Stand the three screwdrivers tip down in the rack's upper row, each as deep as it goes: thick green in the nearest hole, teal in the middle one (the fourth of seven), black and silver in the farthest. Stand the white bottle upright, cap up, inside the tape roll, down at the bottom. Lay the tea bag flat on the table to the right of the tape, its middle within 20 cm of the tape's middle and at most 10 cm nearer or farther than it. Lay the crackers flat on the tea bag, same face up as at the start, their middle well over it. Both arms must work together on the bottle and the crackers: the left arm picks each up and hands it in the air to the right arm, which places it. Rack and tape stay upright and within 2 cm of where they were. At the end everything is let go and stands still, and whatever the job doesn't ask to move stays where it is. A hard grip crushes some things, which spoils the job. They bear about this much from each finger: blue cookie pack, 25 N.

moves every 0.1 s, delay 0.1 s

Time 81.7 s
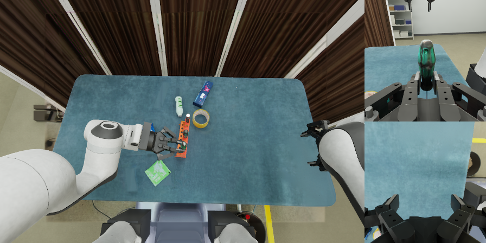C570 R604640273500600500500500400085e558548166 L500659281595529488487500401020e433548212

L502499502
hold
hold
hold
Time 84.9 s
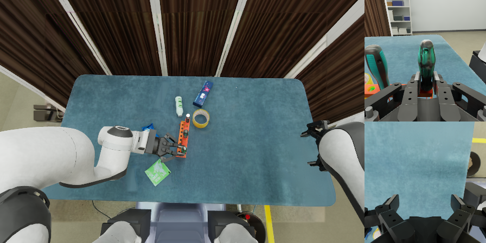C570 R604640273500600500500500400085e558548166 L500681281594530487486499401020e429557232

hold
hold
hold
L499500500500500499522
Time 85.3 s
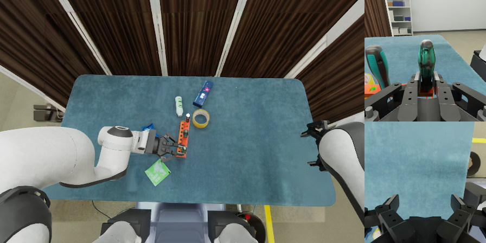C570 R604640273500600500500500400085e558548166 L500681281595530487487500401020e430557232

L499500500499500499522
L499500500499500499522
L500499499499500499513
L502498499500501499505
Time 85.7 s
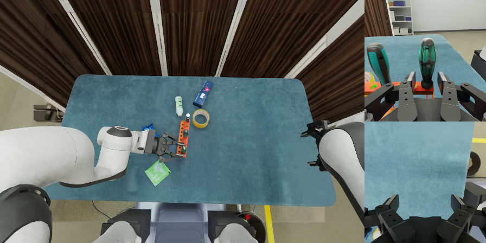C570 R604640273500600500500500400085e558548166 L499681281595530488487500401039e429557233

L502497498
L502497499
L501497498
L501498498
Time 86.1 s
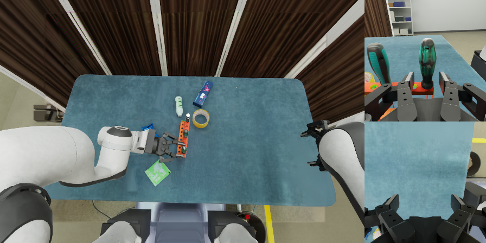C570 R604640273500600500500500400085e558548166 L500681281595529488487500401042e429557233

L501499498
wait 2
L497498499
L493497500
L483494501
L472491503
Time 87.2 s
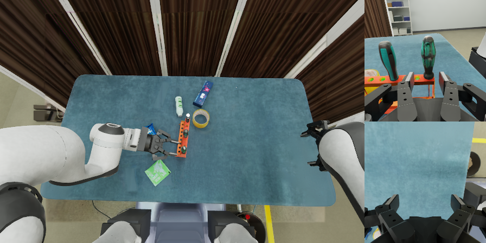C570 R604640273500600500500500400085e558548166 L491680284594531487485504401042e427557232

L491497531516506514506
L497504534518507518506
L501509536520509519507
L503511536520510519500
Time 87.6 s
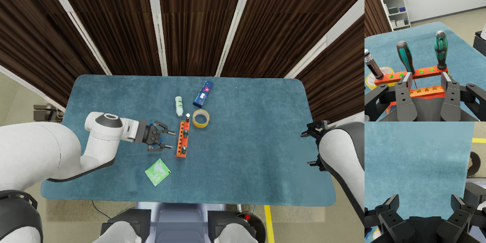C570 R604640273500600500500500400085e558548166 L489679293589543487478516404048e428556230

L503512537520510519506
L502514538519510519500
L501516539518511519505
L501518540518512518500
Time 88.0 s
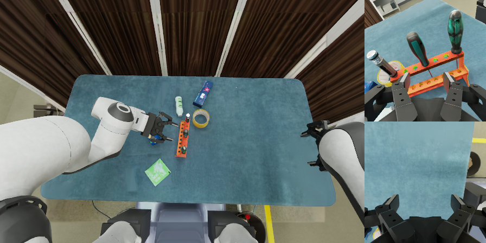C570 R604640273500600500500500400085e558548166 L490681303579560488464529412055e432556230

L501520542517513518505
L501521543517513518500
L502521544516513518506
L502520544516514518500
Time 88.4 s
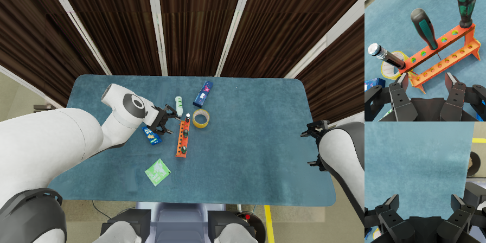C570 R604640273500600500500500400085e558548166 L491685312565575488445536424060e435558234

L502518545515514518500
L501517546514513518500
L501516548513513518500
L501516549513513518500
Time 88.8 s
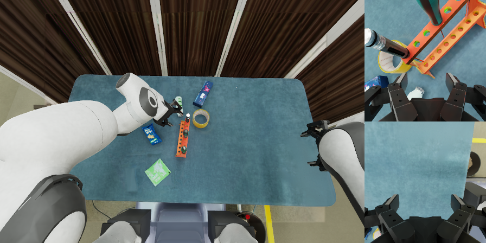C570 R604640273500600500500500400085e558548166 L492690322549586490427535442063e439562239

L502515549512513518500
L503514550512513517500
L504512551511514517500
L504511552510514518500
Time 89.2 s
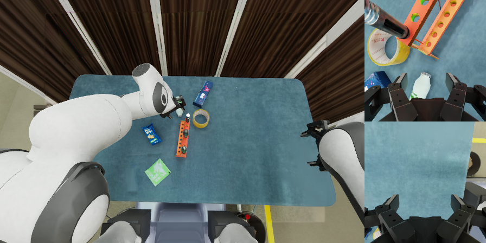C570 R604640273500600500500500400085e558548166 L493695332532594492412526460063e444568245

L503507540508509513500
L503505537506508512500
L502503533504508511500
L500500533504508511500
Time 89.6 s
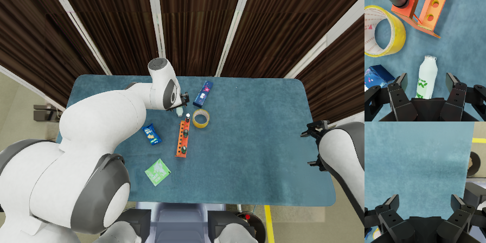C570 R604640273500600500500500400085e558548166 L494698342518598496404516476063e450574249

L501498527503504508500
L501497525503503507500
L501497522503503507500
L500496522503503507500
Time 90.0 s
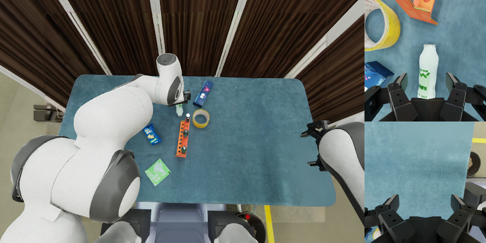C570 R604640273500600500500500400085e558548166 L495700347510599497402509484063e453579252

L501496521503503507500
L501496520503502506500
L501495520503502506500
L501495520502502506500
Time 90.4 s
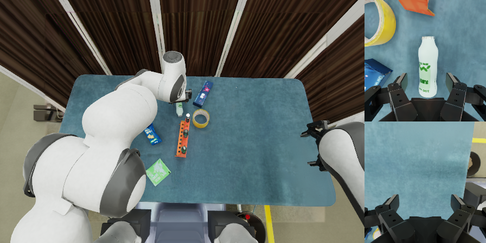C570 R604640273500600500500500400085e558548166 L495700350504600498401504490063e455582253

L501495517502501505500
L501494514502499503500
L500494512502498502500
L499494510502498502500
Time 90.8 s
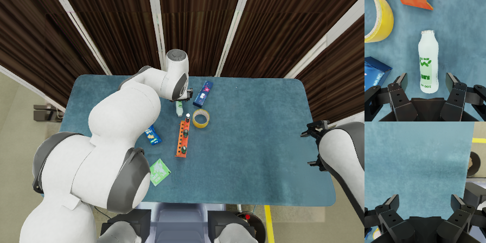C570 R604640273500600500500500400085e558548166 L495701352501600498400501493063e456584255

L499493509502498502500
L499493509502498502500
L500494507502498501500
L500496505
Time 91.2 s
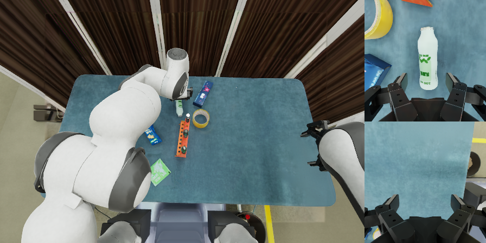C570 R604640273500600500500500400085e558548166 L495700354500600499400500493063e456584255

L500499502
hold
hold
hold
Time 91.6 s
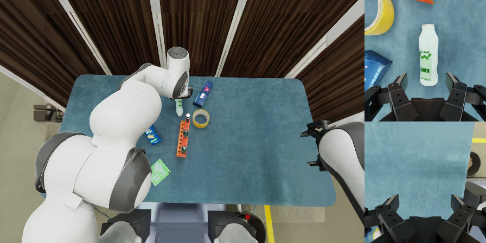C570 R604640273500600500500500400085e558548166 L495699355500600500400500492063e457584255

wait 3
L500502499
L499504497
L498510495500499500500
L498516494
L498515494
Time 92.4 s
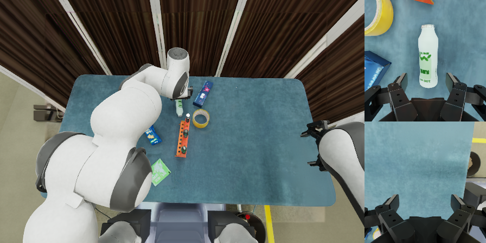C570 R604640273500600500500500400085e558548166 L495700354500600499400499491063e457585255

L498516495
L499515497
L499514498
L499513498
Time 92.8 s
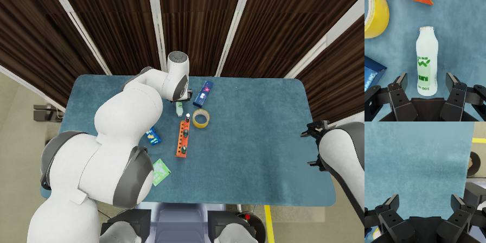C570 R604640273500600500500500400085e558548166 L494705353499600498400499491063e457587256

L500512498
L500512499
L500511499
L500509499
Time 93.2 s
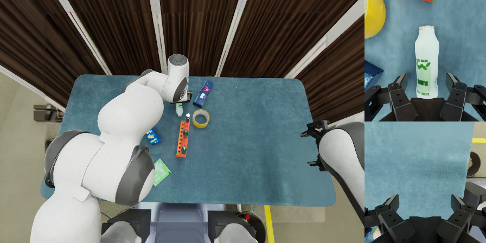C570 R604640273500600500500500400085e558548166 L494708353499600497400499491063e457588257

L500508500
L500505500
L500503500
hold
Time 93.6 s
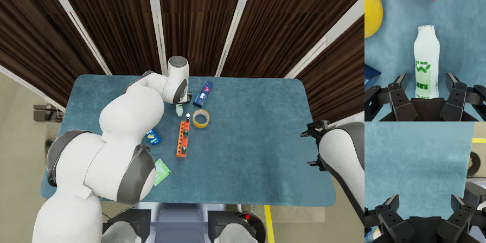C570 R604640273500600500500500400085e558548166 L494710353499600497400499491063e458589257

hold
hold
hold
L500501499502499499460
L500501498501499499460
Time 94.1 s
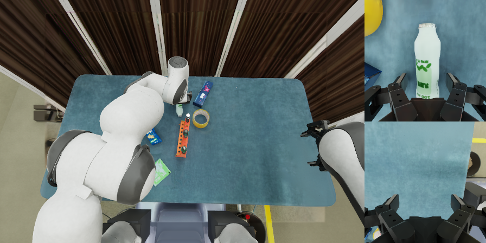C570 R604640273500600500500500400085e558548166 L494710354499600499400499491061e458589257

L499499497500500500460
L500498497500500500460
L499498497500500500460
L498499497500500500466
